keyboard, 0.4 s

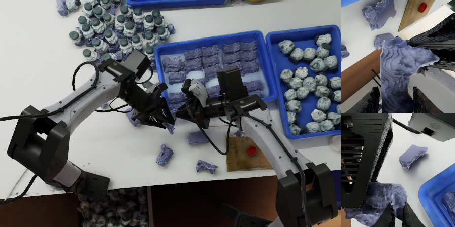R 26 824 177, -86 50 -4, 25 51 83, 10. L -11 810 147, 71 51 -50, 67 -70 23, 34. Camera 952, 0 98 21, 100 0 0

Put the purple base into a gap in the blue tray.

R> d18 f9 s11 k1 e1 l1 x10 L> a22 r9 w5 k1 e1 j2
